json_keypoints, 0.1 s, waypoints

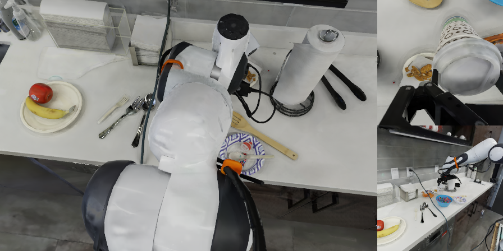R 733 -175 153, 31 -6 -95, 19 98 0, 76. Camera 162 -67 915, 45 1 -89, 2 -100 0
{"arm": {"points": [695.3, -167.8, 267.1, 723.8, -222.0, 153.4, 742.3, -128.0, 153.5]}}

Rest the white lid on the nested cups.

{"arm": {"points": [700.9, -168.3, 260.7, 734.9, -204.1, 147.7, 746.1, -148.5, 147.7]}}
